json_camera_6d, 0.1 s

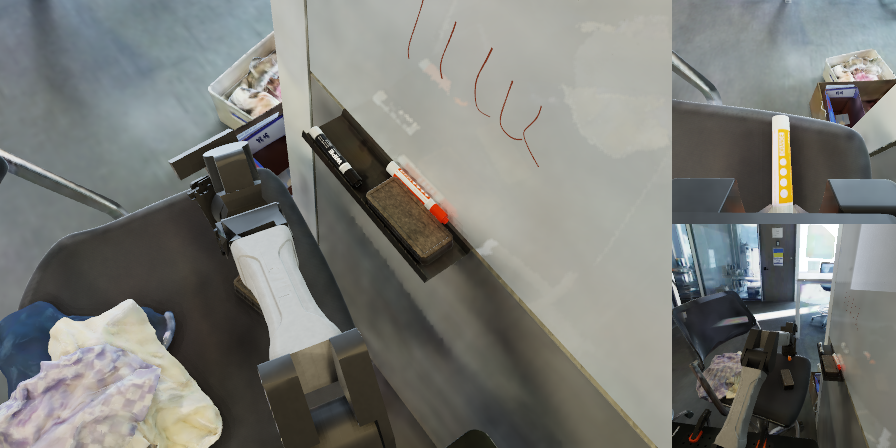R -165 -6 912, -42 -21 89, 82 -51 27, 16. Camera 829, 0 -49 -87
{"arm": {"position": [-0.165, -0.006, 0.912], "rotation": [-0.394, -0.837, -0.380, 0.820, -0.507, 0.266], "gripper": 0.016}}

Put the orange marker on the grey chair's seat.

{"arm": {"position": [-0.161, 0.014, 0.935], "rotation": [-0.399, -0.856, -0.329, 0.825, -0.492, 0.280], "gripper": 0.000}}
